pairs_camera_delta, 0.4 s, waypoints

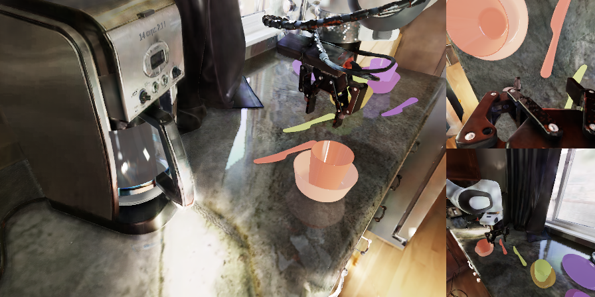R 214 -67 638, 3 79 61, -58 -48 66, 68. Camera 424, 1 -80 -60

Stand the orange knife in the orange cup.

position x=+0 y=-8 z=+26 rotation rx=-7.2 ry=-1.5 rz=+15.0 grip=-1
